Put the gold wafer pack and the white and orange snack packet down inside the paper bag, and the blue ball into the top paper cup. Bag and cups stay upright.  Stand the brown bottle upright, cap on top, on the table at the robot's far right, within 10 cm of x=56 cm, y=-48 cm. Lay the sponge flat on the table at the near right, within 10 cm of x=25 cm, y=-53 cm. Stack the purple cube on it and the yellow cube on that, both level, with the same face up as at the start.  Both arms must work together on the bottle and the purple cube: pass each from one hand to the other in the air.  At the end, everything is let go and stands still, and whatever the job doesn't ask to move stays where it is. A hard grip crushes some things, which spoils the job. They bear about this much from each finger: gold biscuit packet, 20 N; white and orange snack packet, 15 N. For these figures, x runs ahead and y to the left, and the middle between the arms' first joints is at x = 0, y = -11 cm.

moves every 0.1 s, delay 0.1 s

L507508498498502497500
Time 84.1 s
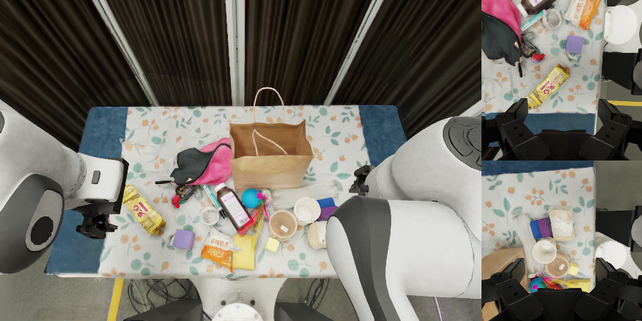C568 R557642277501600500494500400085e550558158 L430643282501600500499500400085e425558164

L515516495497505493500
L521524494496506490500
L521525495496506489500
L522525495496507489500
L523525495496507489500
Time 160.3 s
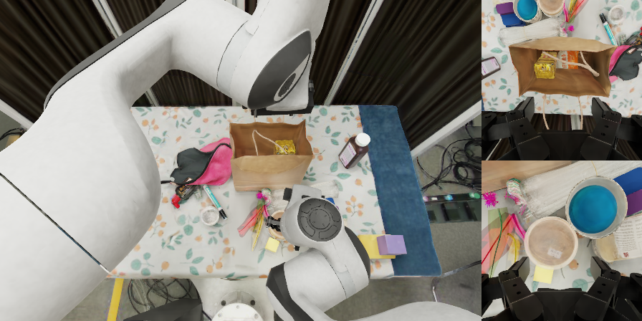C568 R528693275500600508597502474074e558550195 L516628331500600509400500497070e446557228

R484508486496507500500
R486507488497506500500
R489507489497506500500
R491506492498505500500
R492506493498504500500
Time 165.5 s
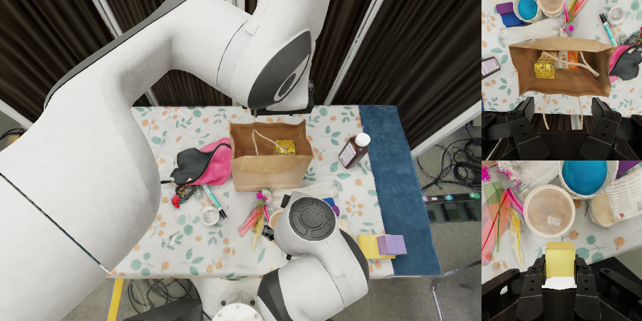C568 R529686266500600497595499467029e565552183 L516628331500600509400500497070e446557228

R535501498497491500490
R534499499497491501490
R534499498497492501490
R534498499498493500490
R534498499498493500490
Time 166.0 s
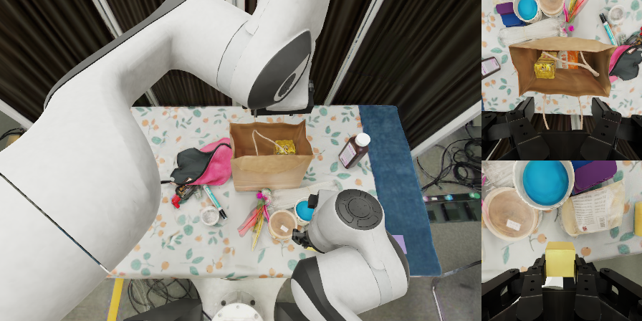C568 R547687264501600492598498482029e569553178 L516628331500600509400500497070e446557228

R535496500499494501490
R535496500499495501490
R534495500500495501490
R534495499500495501490
R534495500501496500490
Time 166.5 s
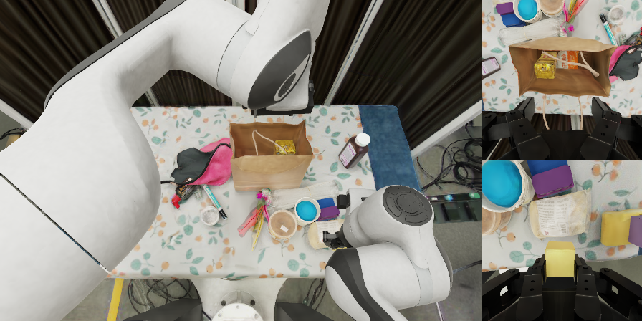C568 R563685264500600491600499491029e570555173 L516628331500600509400500497070e446557228

R534494500501497500490
R533493500502497500490e505505489
R533492500502497501490e506505488
R532493500502498501490
R531494500502499500490
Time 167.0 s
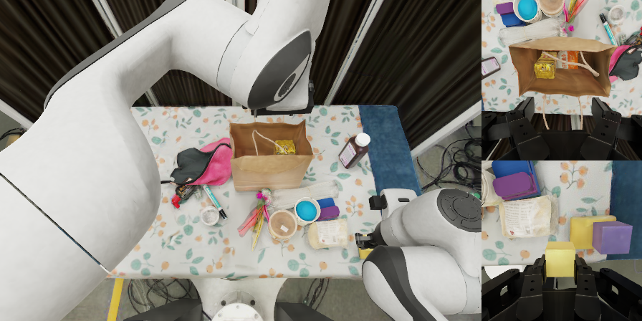C568 R582681264500600495600500497029e571557167 L516628331500600509400500497070e446557228

R527495501502499499490
R524496501502498500490
R519497501
R518498501
R515499500501499500490
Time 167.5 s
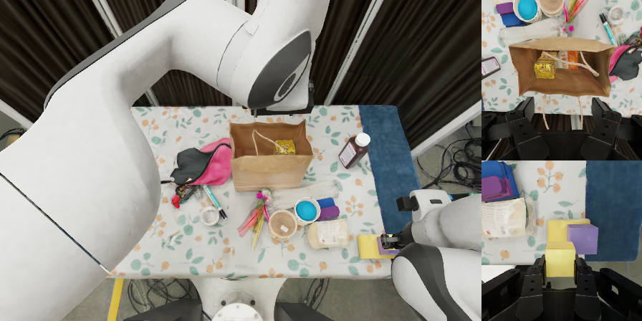C568 R593679264500600498600500498029e571558165 L516628331500600509400500497070e446557228

R514499501e504502499
R512500501
R509500501501499500490
R508500501
R509501501
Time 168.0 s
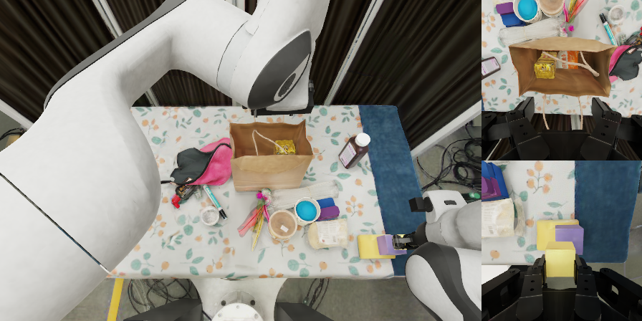C568 R599679264500600499600500500029e572558165 L516628331500600509400500497070e446557228

R507501501
R505503501
R504505501501500500490
R504505501
R502506501
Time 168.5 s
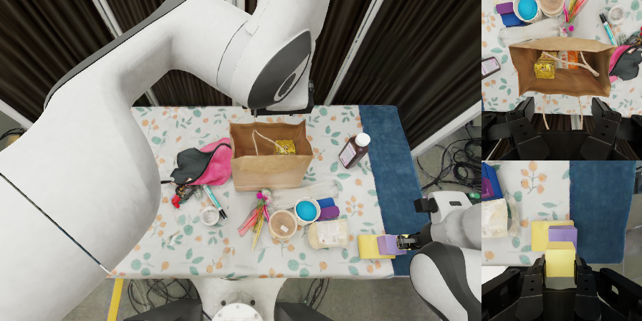C568 R602680264500600500600500499029e572557167 L516628331500600509400500497070e446557228

R500507501
R500506501
R500503501e504501501
Re504502498
hold
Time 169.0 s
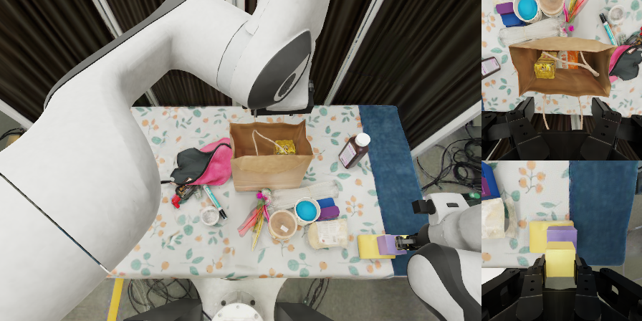C568 R602682264500600500600500500029e573557169 L516628331500600509400500497070e446557228

hold
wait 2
R500505500
R500509500
R500511501
R500510501
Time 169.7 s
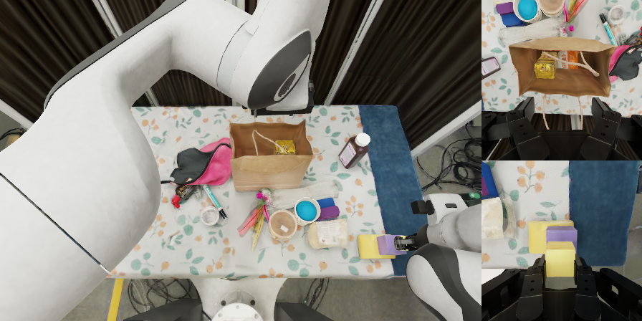C568 R602685264500600499600500499029e574556171 L516628331500600509400500497070e446557228

R501508500
R501509500
R500506500
R500506501
R500506501
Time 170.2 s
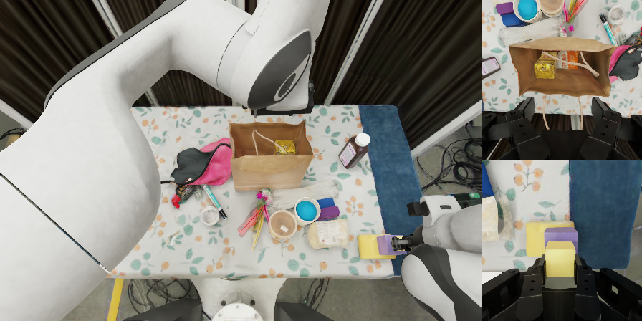C568 R602688264500600500600500499029e574555175 L516628331500600509400500497070e446557228

R500506500e504500503
R499506500e504500503
R500506500
R500505500
R500503500
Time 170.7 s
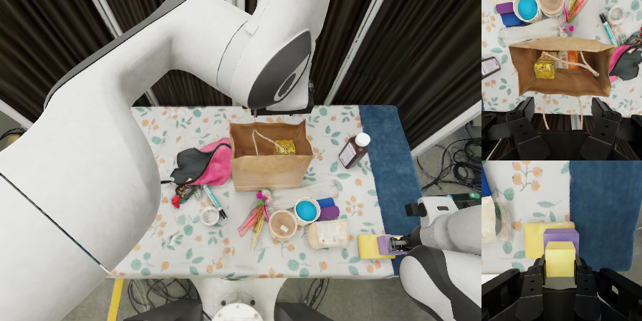C568 R602691264500600499600500499029e575555177 L516628331500600509400500497070e446557228

hold
hold
hold
R500500500501500500529
R500500500501500500529
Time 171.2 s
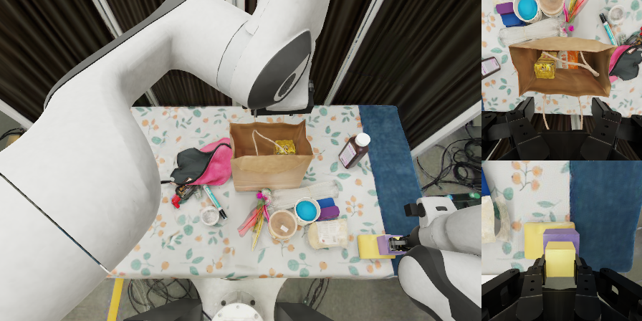C568 R602691264500600500600500499029e575555178 L516628331500600509400500497070e446557228

R500500500500499500529
R500500500500500500521
R500500500500500500512
hold
hold
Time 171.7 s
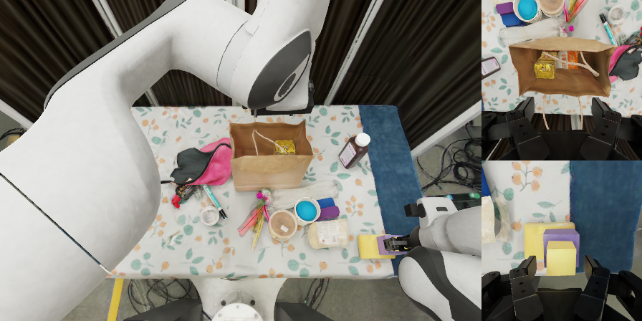C568 R602691264500600500600500500058e575555177 L516628331500600509400500497070e446557228

hold
R500492500
R500483500
R501470499
R501465499
R500464499
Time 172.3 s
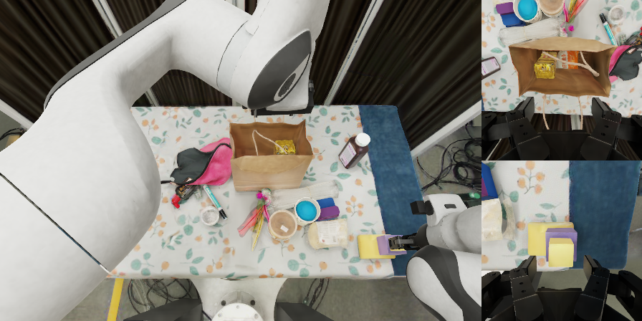C568 R603681264500600501600500500058e575558167 L516628331500600509400500497070e446557228

R499466499
R499473499
R499479499
R499491499
R499497500
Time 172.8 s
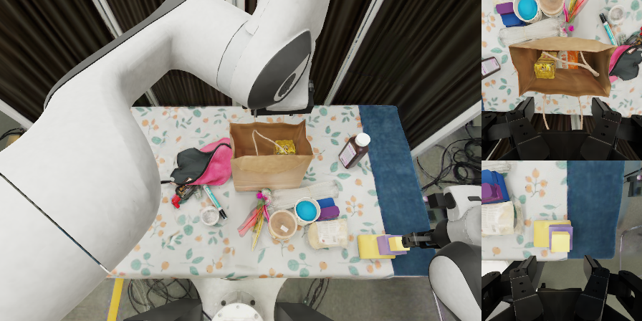C568 R602668264500600500600500500058e574562157 L516628331500600509400500497070e446557228

hold
hold
hold
hold
hold
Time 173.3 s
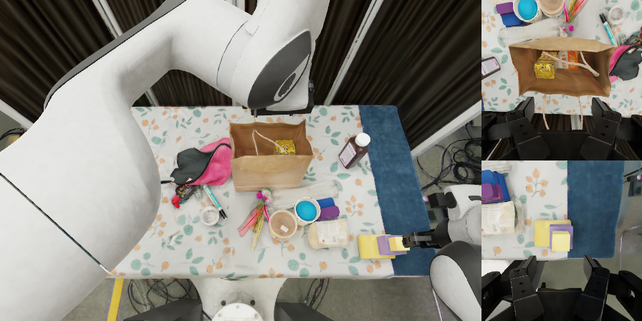C568 R602668264500600500600500500058e574562157 L516628331500600509400500497070e446557228

hold
hold
hold
hold
hold
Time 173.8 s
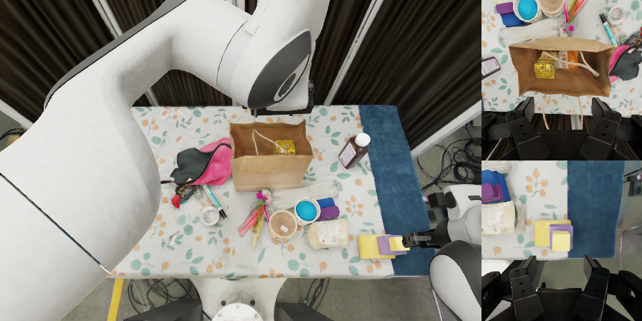C568 R602668264500600500600500500058e573562157 L516628331500600509400500497070e446557228

hold
hold
hold
hold
hold
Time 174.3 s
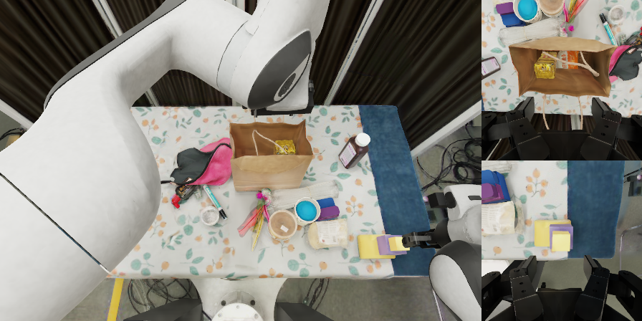C568 R602668264500600500600500500058e573562157 L516628331500600509400500497070e446557228

done
